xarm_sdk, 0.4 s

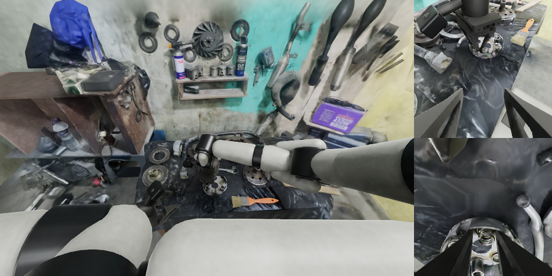R 422 59 15, 1 0 -100, 93 -36 0, 31. L 308 187 74, 51 -72 -47, -81 -58 0, 56. Base. Camera 64 63 634, 71 1 -70, 1 -100 0
right.set_servo_cartesian([421.6, 59.2, 14.9, 179.8, -0.3, 68.6])
right.set_gripper_position(290)
left.set_servo_cartesian([308.4, 186.7, 73.9, 179.8, -61.8, -54.2])
left.set_gripper_position(525)
base.move(0.0, 0.0, 0.0)

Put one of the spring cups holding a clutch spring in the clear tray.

right.set_servo_cartesian([421.6, 59.2, 14.9, 179.7, -0.3, 68.7])
right.set_gripper_position(164)
left.set_servo_cartesian([308.6, 186.7, 74.1, 179.9, -61.8, -54.3])
left.set_gripper_position(524)
